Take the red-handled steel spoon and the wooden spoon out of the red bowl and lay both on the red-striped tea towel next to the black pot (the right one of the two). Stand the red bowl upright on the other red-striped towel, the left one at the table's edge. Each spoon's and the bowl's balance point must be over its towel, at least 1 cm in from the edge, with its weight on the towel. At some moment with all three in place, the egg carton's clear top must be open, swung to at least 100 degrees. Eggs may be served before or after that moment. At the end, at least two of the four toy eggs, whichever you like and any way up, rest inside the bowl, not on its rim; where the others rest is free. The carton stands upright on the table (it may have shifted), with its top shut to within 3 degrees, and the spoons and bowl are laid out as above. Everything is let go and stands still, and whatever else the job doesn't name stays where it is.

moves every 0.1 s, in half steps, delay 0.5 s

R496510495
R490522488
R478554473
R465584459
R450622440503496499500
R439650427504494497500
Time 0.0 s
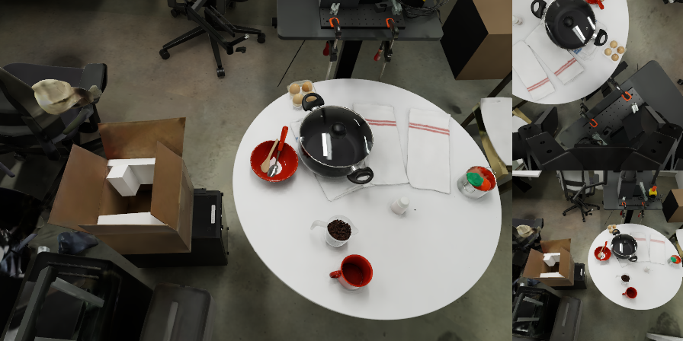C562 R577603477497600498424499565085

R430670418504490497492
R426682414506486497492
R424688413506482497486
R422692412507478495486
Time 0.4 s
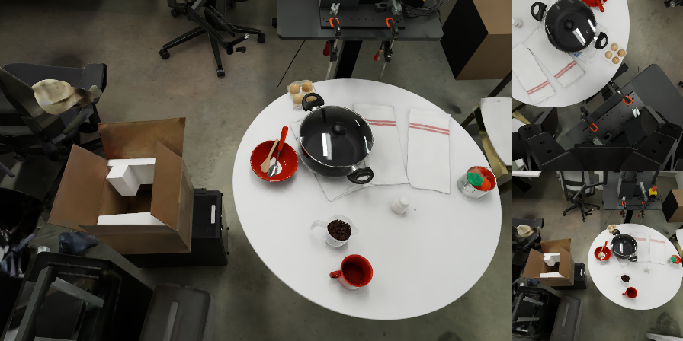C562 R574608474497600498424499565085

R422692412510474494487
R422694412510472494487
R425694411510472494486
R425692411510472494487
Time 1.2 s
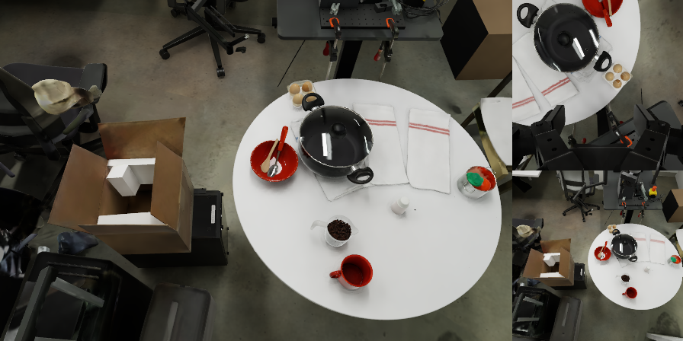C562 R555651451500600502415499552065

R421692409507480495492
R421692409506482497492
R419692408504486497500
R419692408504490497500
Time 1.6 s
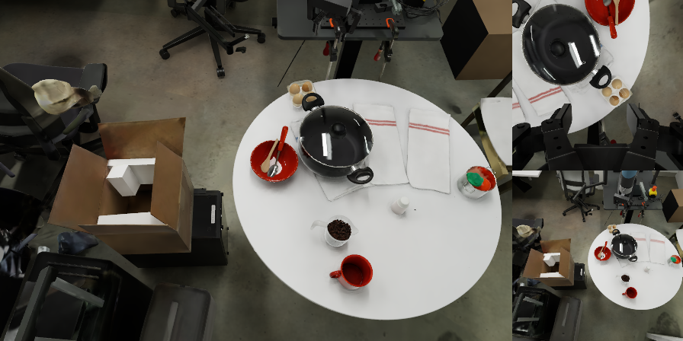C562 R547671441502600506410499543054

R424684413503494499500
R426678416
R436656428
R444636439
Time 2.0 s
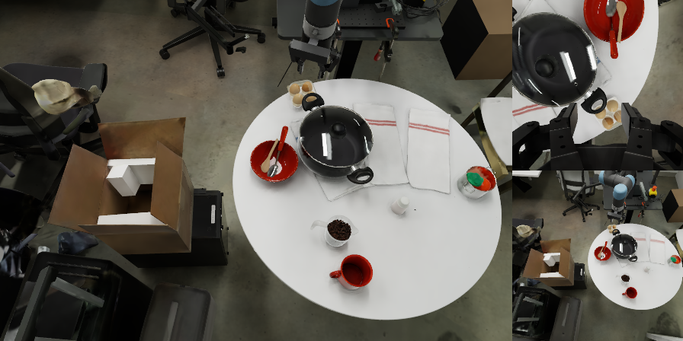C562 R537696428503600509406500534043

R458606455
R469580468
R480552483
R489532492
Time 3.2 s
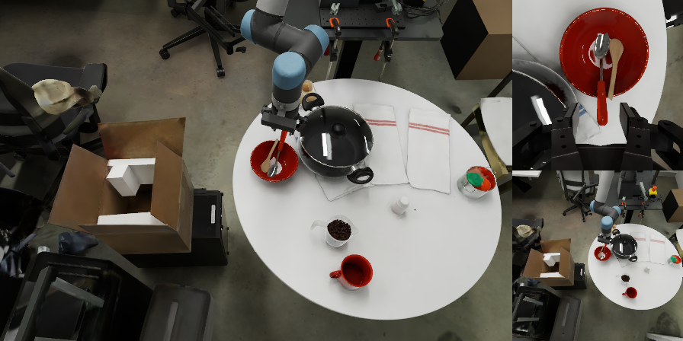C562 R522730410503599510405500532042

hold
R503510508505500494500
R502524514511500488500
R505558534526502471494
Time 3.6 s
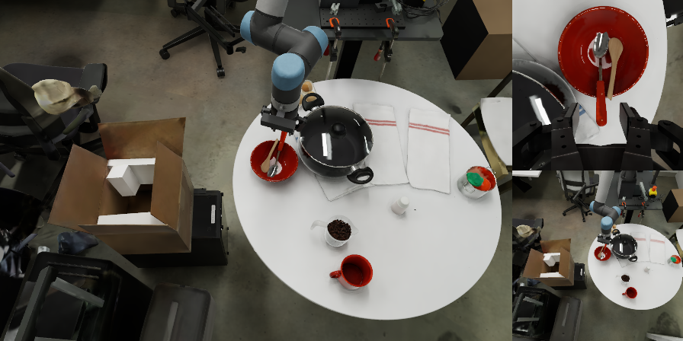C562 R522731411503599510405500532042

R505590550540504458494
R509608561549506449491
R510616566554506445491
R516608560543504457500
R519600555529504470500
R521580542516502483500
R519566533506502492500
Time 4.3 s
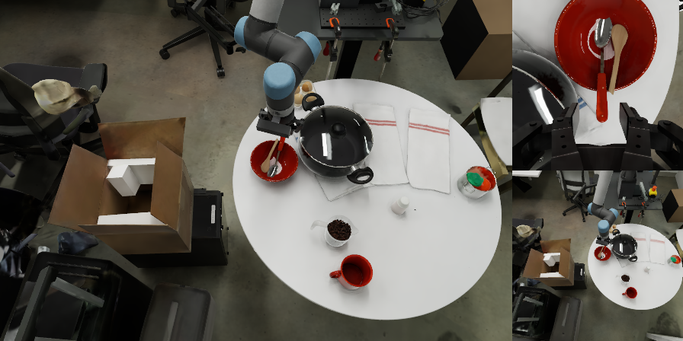C562 R522739415515596522406508533037

R514544521
R510528512
R508514506
R504508505
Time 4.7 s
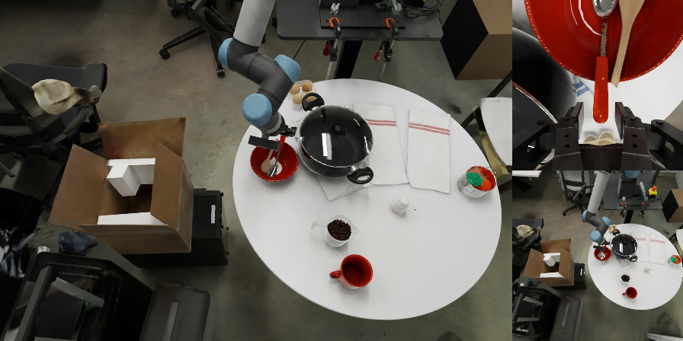C562 R523751422531588536408517537033

R505504503501500498467
R504502502501500498467
R502500501501500498467
hold
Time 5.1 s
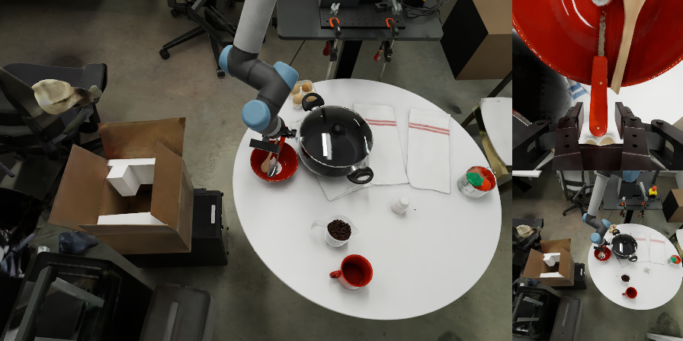C562 R525757424533587538409518537033

R498498499500500500481
R496498498500500500482
R497486496499500502482
R497476496
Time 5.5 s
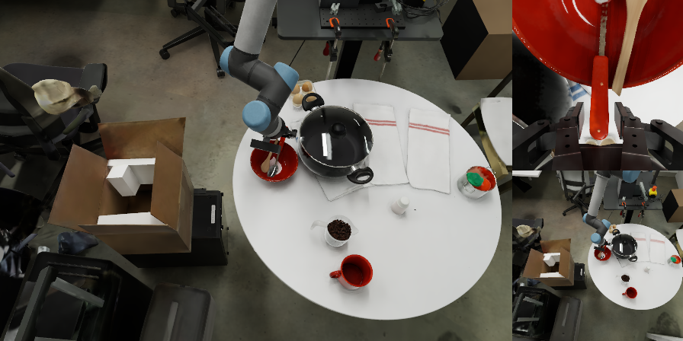C562 R526758425533586538409519537025

R497448494
R496424491
R495394484
R493374478
R492372476
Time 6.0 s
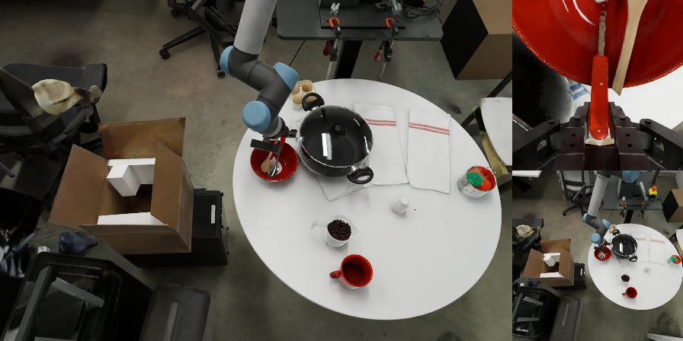C562 R526758425534586538409519538018

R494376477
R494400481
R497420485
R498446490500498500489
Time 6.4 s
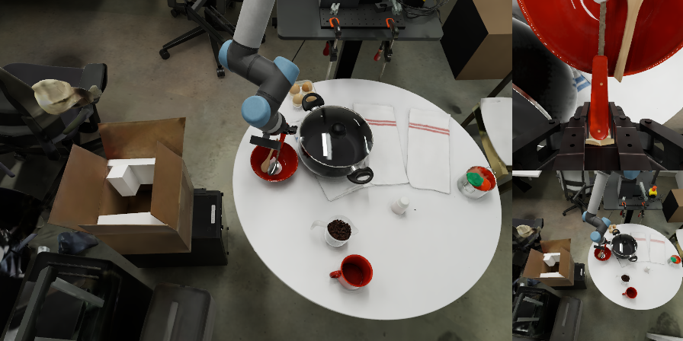C562 R525749424534586538409519538018

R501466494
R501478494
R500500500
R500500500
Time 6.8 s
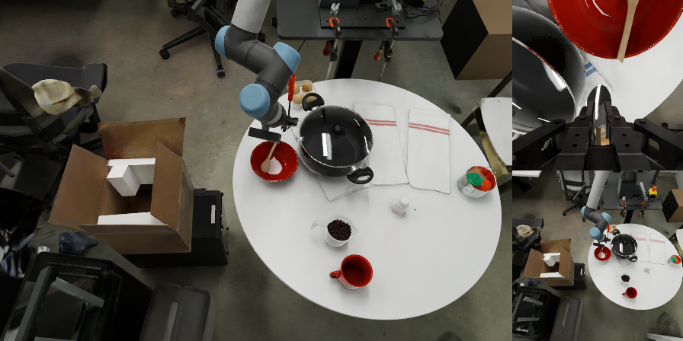C562 R524736422533586538409519538004

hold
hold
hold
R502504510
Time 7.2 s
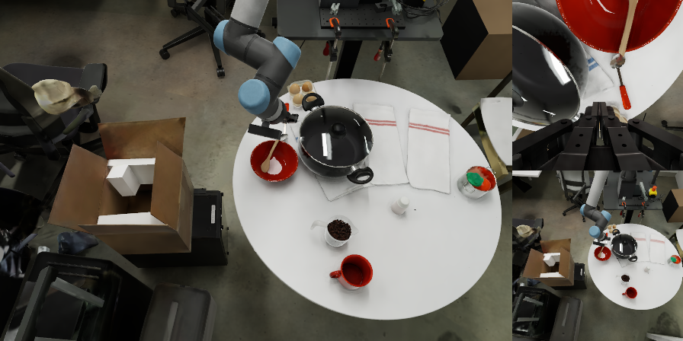C562 R524733422534586539409519537001

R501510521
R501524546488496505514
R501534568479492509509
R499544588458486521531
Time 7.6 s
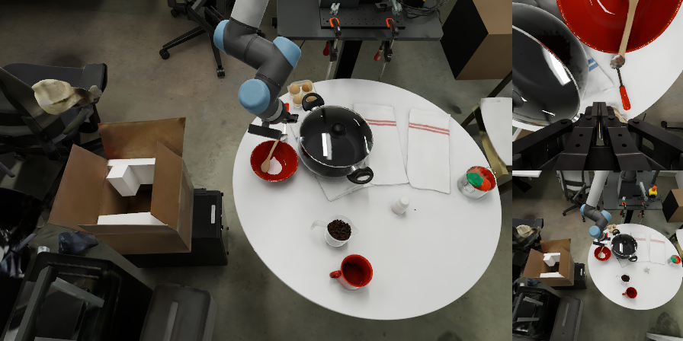C562 R524733422534586538409519537001

R498548598440478529531
R499550601427474536539
R498548603421470540540
R499546606426472538539
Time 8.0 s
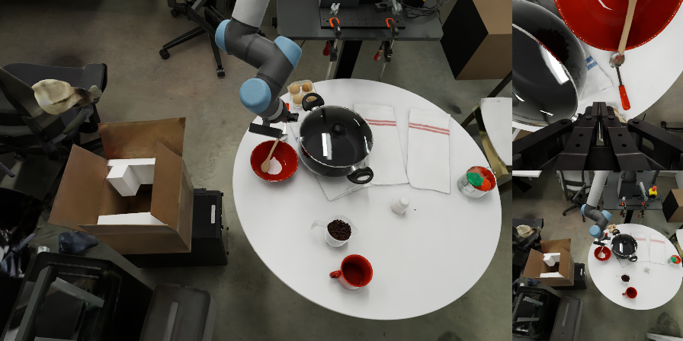C562 R525735425532587537409519536001

R500546613432474535532
R502544609450482526518
R504542604466488518514
R505534581481494510500
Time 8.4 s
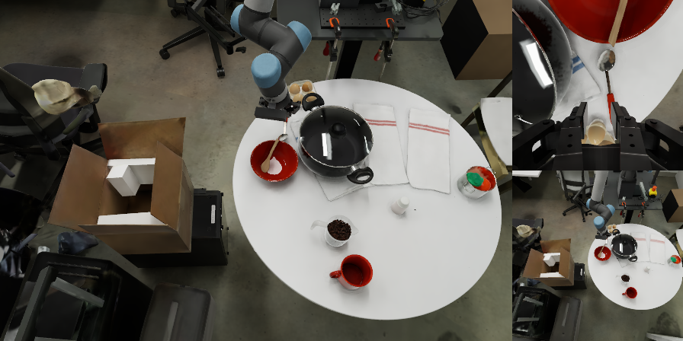C562 R525742435522596520405516525029

R505526564491496504500
R504518540
R503512524
R502506514
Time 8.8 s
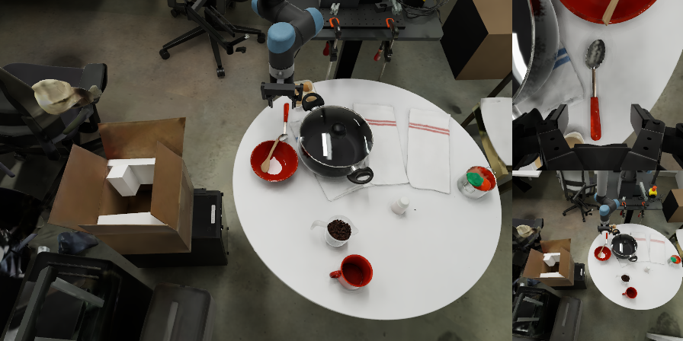C562 R524748448507600494401508512064

R501504507
R501502503
hold
hold
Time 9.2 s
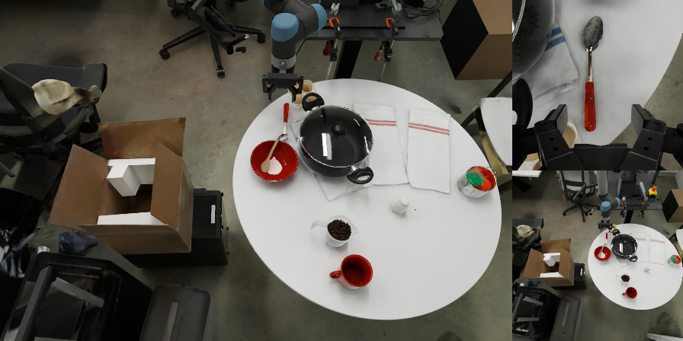C562 R525752457504599488401505509066

hold
hold
R500512500497500501500
R498524499
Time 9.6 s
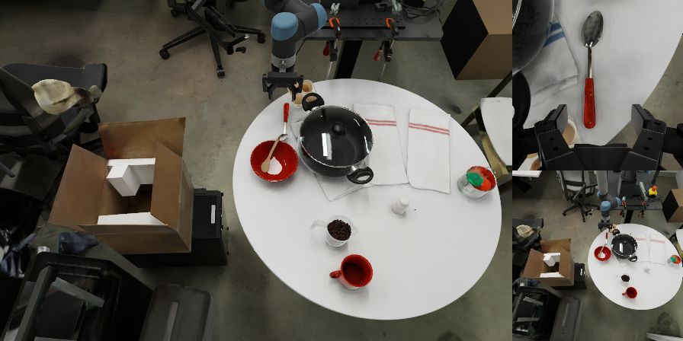C562 R525752458504599488401506509066

R496548500491500500500
R494568499488498498500
R494578499489498499500
R496580500491498500500
R496578498
R498574499
R499564497
R499556497
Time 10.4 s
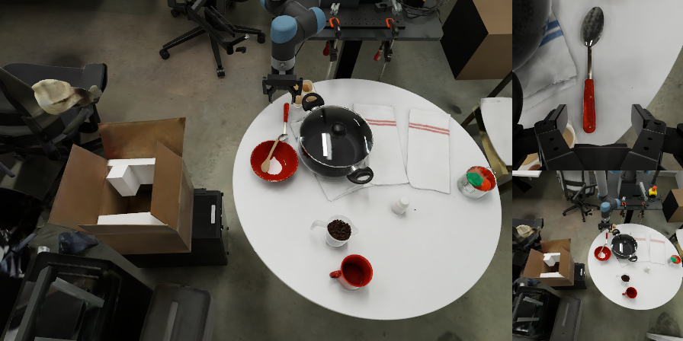C562 R525757458505599485401506508066

R499546497
R496538498
R496526498
R496516498
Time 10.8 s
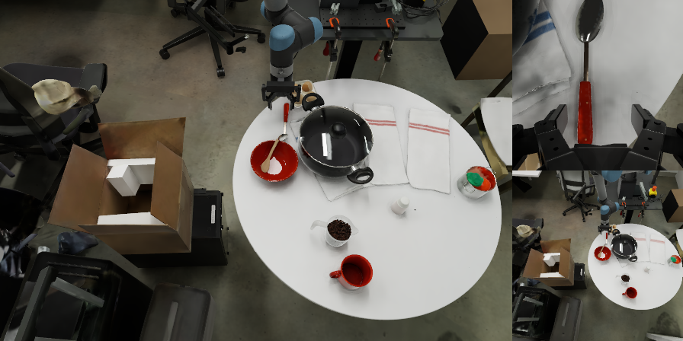C562 R525768458505598482401507508066

R496508498
R497504496
R497500496500500500493
R499498497500500500493
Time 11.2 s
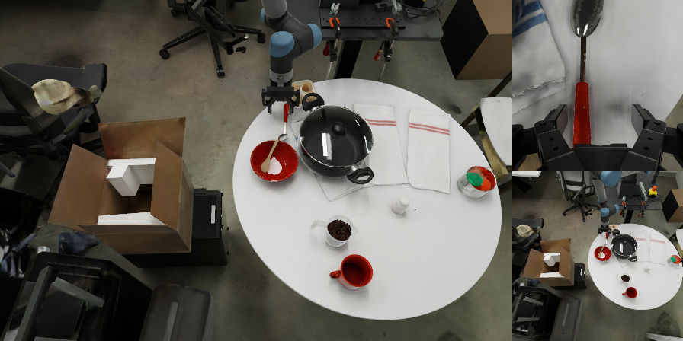C562 R525773458505598482401507508066

R498496499500500500481
R500494500500500500482
R500494500500500500477
R500492500500500500478
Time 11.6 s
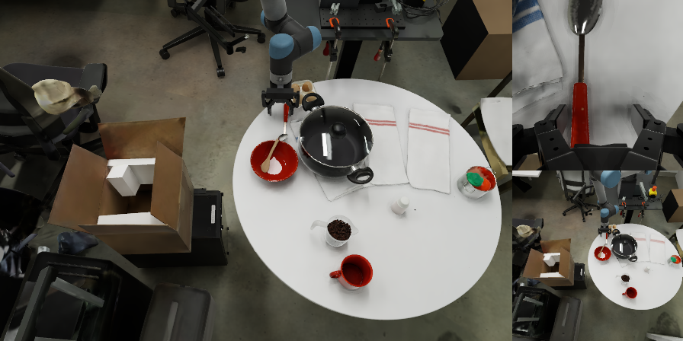C562 R524774458505598482400506507066

R502492501500500500460
R500492500500500500460
R502494501501500498463
R502494501501500498464
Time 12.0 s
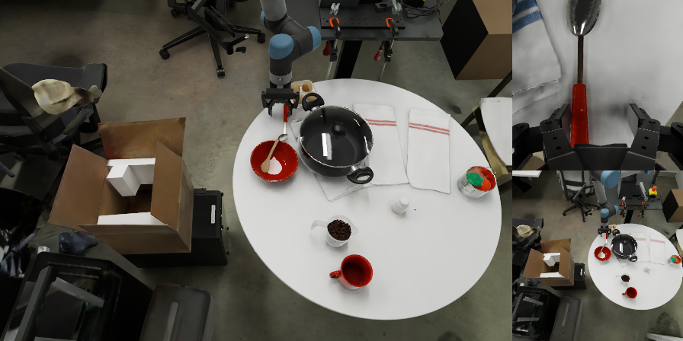C562 R524774458505598482400506507053

R504496502501500498479
R503492506501500498484
R502480505500500500484
R503468508500500500484
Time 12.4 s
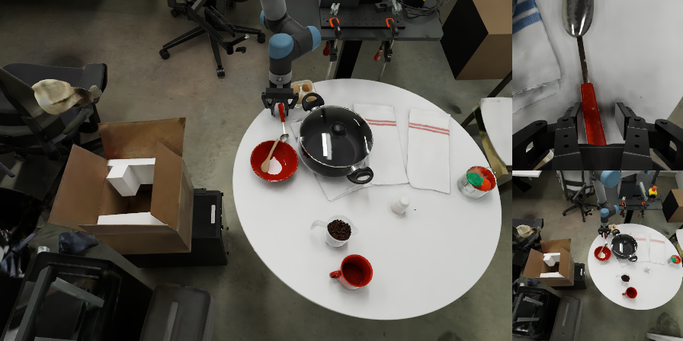C562 R524774458505598482400506508028

R500448509
R499430511
R496416512
R494406511
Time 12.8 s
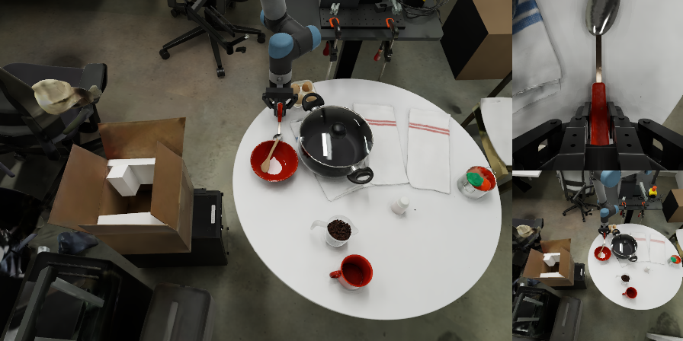C562 R524773458505598482400506508016

R494418511
R494430508
R495452504
R498468504
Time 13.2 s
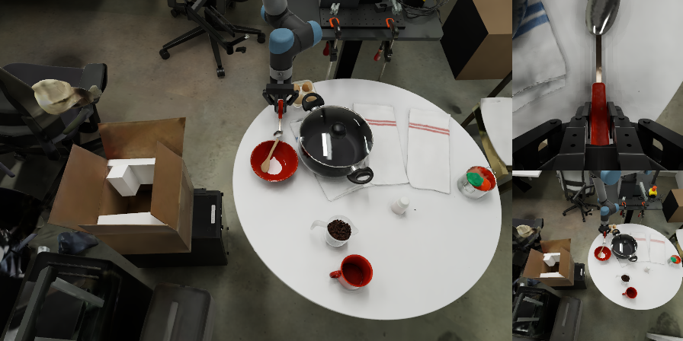C562 R524767459505598482400506508016

R499480502
R499488502
R499492502
R500494500
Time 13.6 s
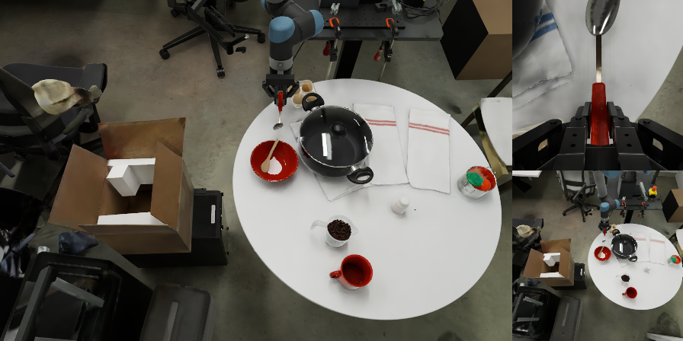C562 R524759460505598482400506508016

R500494500
R500496500
hold
hold
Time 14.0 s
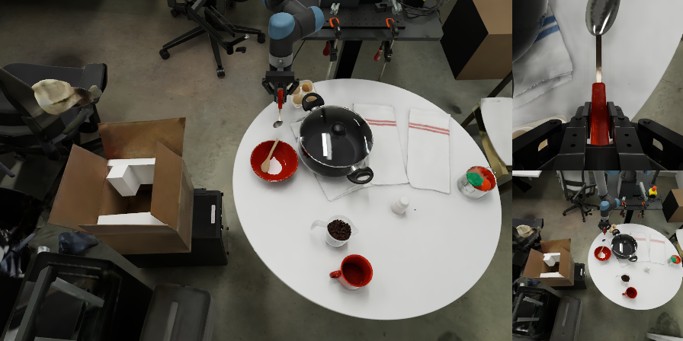C562 R523757461505598482400506508016

hold
hold
hold
R504488500
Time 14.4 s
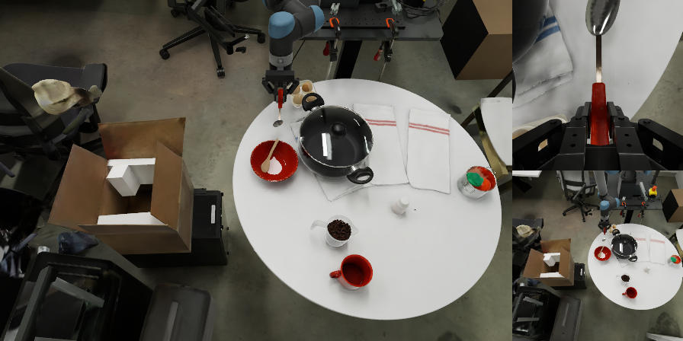C562 R523756461505598482400506508016

R510474498
R527436496
R542402493
R574368489
R600344485503498499490
R632342481
R654346477
R678364476504498500490
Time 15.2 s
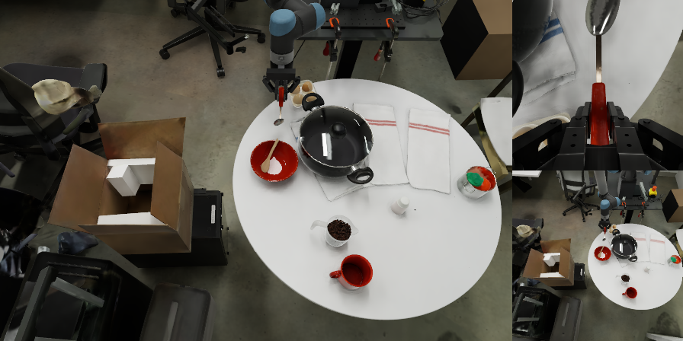C562 R525751460505598482400506508016

R693380472
R707404471504498500490
R716424471
R723456470504498500490
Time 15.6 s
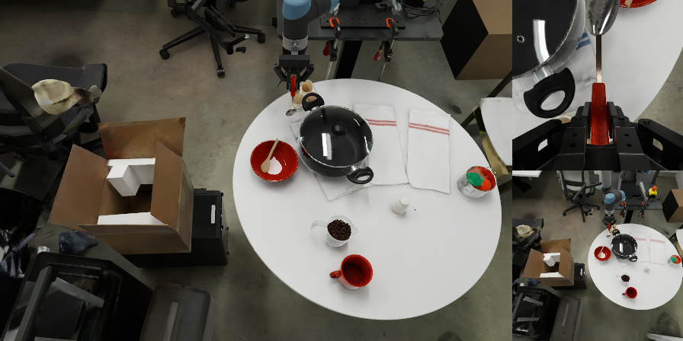C562 R537733458505598483400507507016

R726480469
R723518470504498500490
R717550469
R701592470
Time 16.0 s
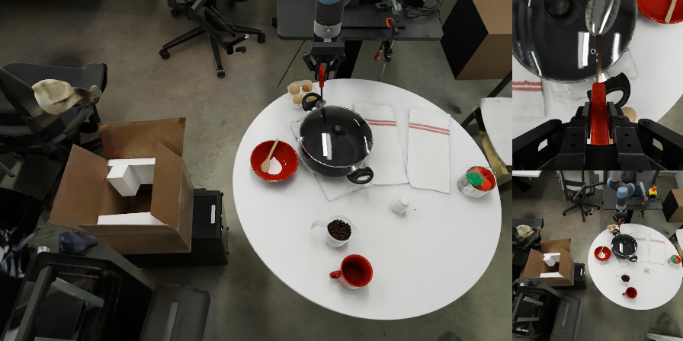C562 R561719454506599484400507507016

R686626473503498499490
R656660478
R631684483
R601694488
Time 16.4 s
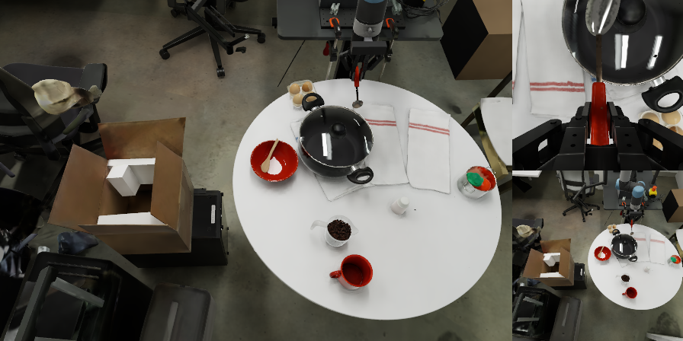C562 R587718450506599486400507506016

R576694492
R554674497
R537652499
R525628500
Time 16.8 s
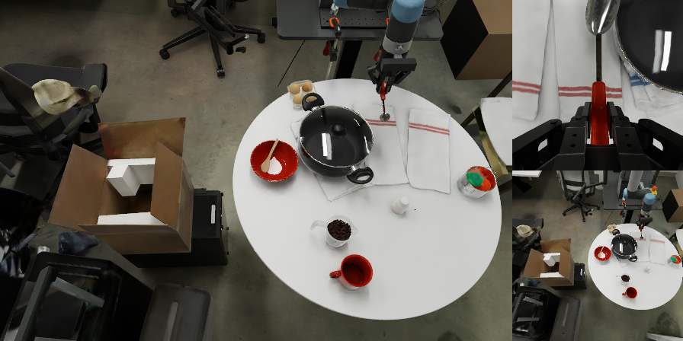C562 R609733447506599487400507505016

R517610502
R511588501
R508572502
R504550502
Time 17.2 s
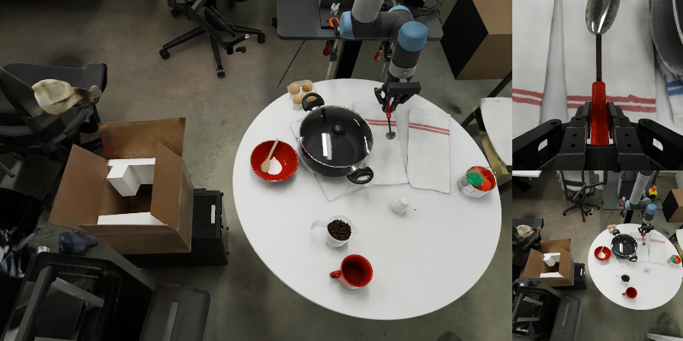C562 R617752445507599487400507505016

R504534502
R501520503502500501518
R501512503502500501518
R501508503502500501518
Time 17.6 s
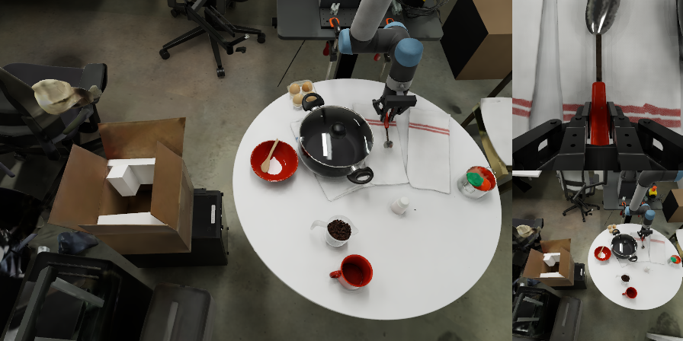C562 R619767445507599487400507505016

R501508503500500500518
R501506503500500500509
R501504503
hold
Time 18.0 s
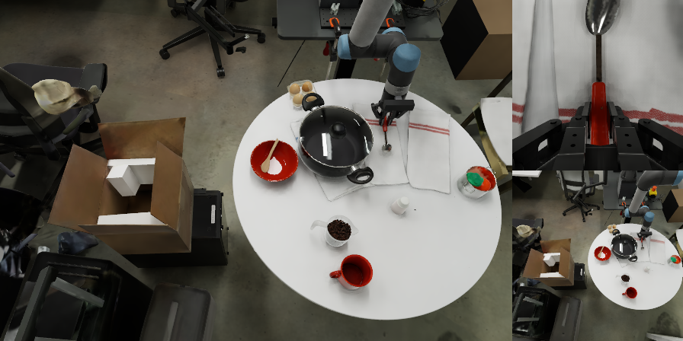C562 R619770445507599487400507505016

hold
hold
hold
hold
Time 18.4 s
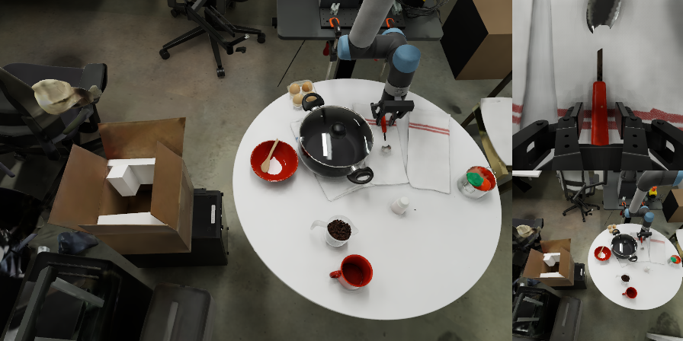C562 R619771445506599488400507505034

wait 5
R500486500
R500472500
R493434496
R485402494
R462364487502504501500
R441338478504508500500
R410330469509516500500
R384330462511522501500
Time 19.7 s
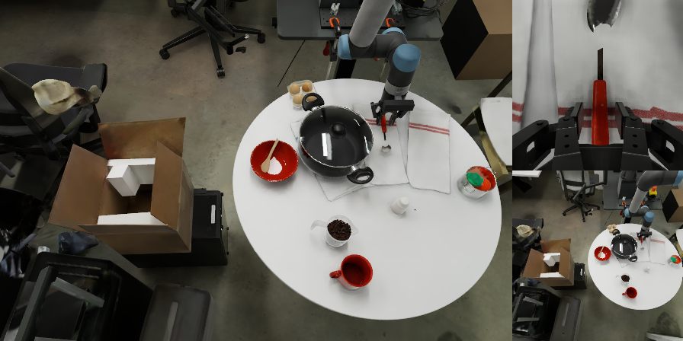C562 R620770446506599487400507505034

R359344455515528501500
R339360450518532500500
R322380443518536500500
R312398440521538499500
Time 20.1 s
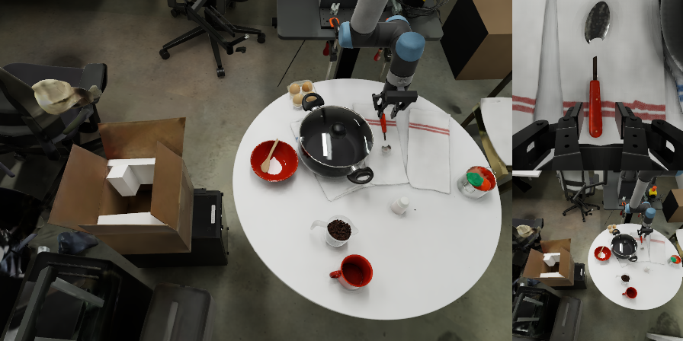C562 R615753444506599488401507507034

R302420435521538499495
R294436433520538501495
R288458430518534500494
R287474429515532501490
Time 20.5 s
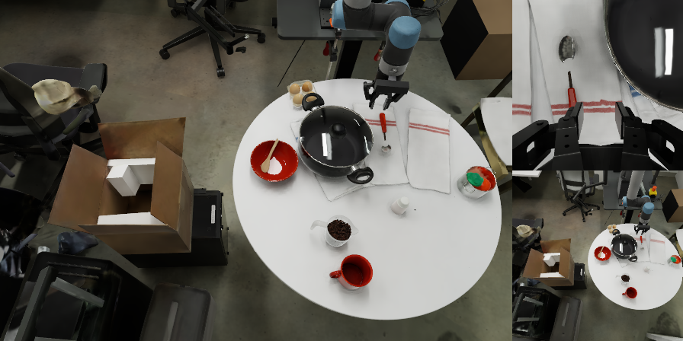C562 R598735438505600494402506520034

R285494428513528500500
R285512428512524499500
R288538430509518500500
R294558433507514499500
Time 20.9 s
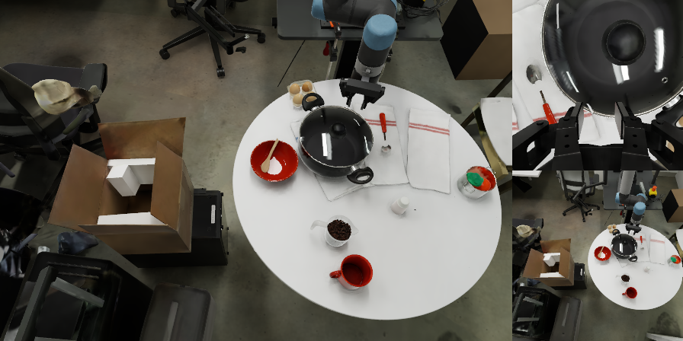C562 R578727431504600501406504533031

R307576437504508500500
R320590442504506500500
R347590452
R370586459
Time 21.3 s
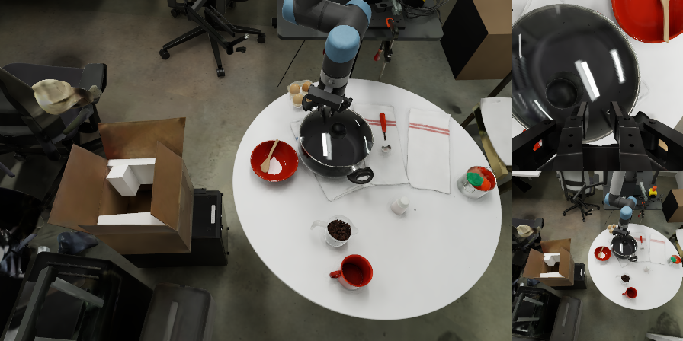C562 R549726421505600507411501546024

R402570471
R428554478
R455536488
R471522494
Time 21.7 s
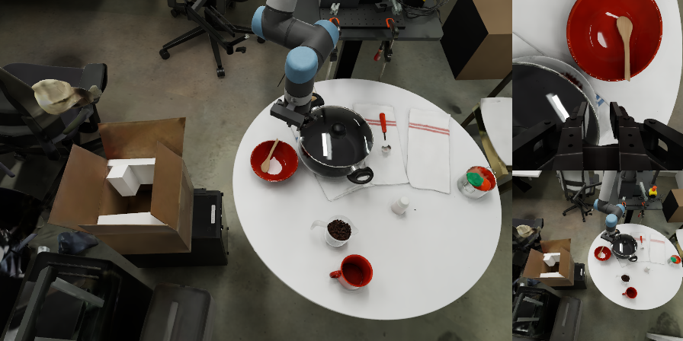C562 R529733414505600508413500549024

R485514499
R491508500
R495506502
R497506501
